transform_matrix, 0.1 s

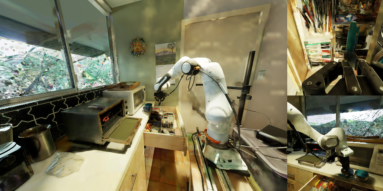R 468 -463 109, 6 -21 -98, 99 10 4, 14. Camera 239 658 480, 36 -91 -23, -93 -36 -5
matrix: -0.093 0.994 0.064 0.468 0.972 0.105 -0.211 -0.463 -0.216 0.042 -0.976 0.109; gripper: 0.014

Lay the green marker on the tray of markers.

matrix: -0.104 0.993 0.056 0.455 0.966 0.114 -0.233 -0.512 -0.238 0.030 -0.971 0.085; gripper: 0.000
